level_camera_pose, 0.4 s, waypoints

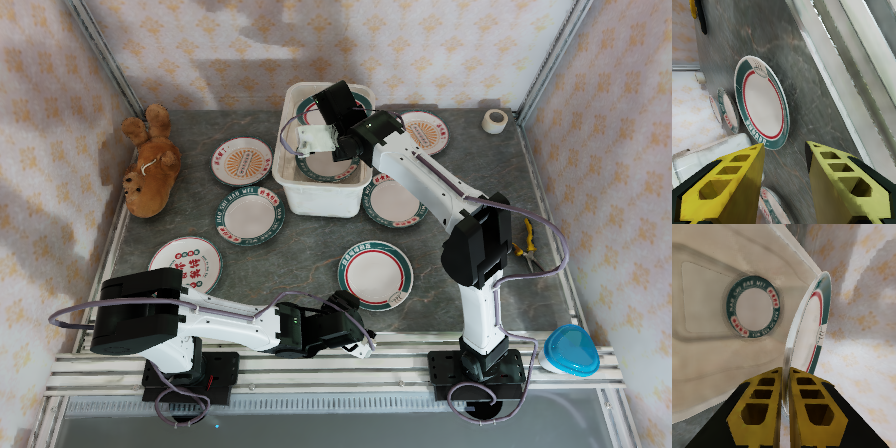R 8 691 627, -12 69 72, -15 -72 67, 5. L 24 879 287, 43 71 56, -39 70 -59, 40. Camera 946, 0 87 50, 100 0 0
R502673407488569572485428567005 L506720322543571556461570441040

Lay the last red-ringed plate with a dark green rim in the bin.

R502670407487565574488424564000 L505720322540572556459569441040
